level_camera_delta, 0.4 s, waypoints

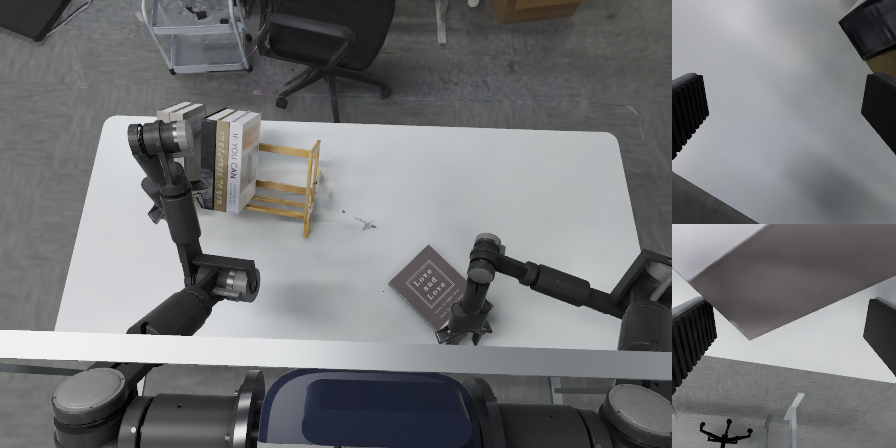R 347 1248 111, 8 93 -37, 98 0 20, 74. L -355 1052 408, -3 100 -4, 77 5 63, 75. Camera 1269, 1 94 34, 100 -1 0

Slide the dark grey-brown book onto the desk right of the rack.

R498503517502499501500 L500500500500500500500
